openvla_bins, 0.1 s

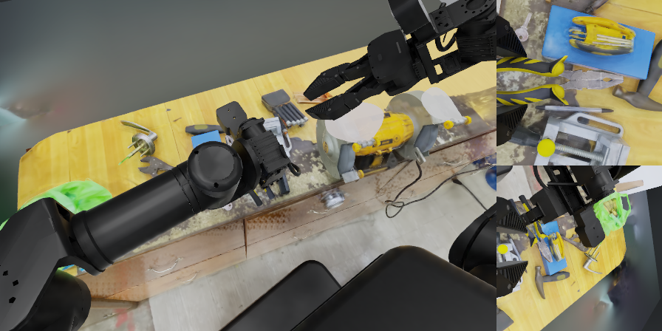R 123 -119 533, -72 29 63, 0 -91 42, 36. L 11 32 685, -6 32 95, 87 -45 21, 59. Camera 701, 0 -44 -90

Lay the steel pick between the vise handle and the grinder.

113 135 132 133 117 131 80 116 134 118 137 135 143 91
